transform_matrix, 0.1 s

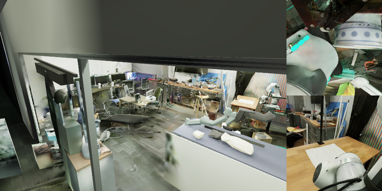R 147 75 39, -42 -68 -60, 90 -35 -24, 68. Camera 66 5241 1471, 65 -70 -29, -73 -68 0
matrix: 0.048 0.904 -0.424 0.147 0.644 -0.352 -0.679 0.075 -0.763 -0.241 -0.599 0.039; gripper: 0.068

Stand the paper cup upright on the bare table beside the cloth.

matrix: -0.005 0.977 -0.214 0.187 0.578 -0.172 -0.797 0.085 -0.816 -0.128 -0.564 0.060
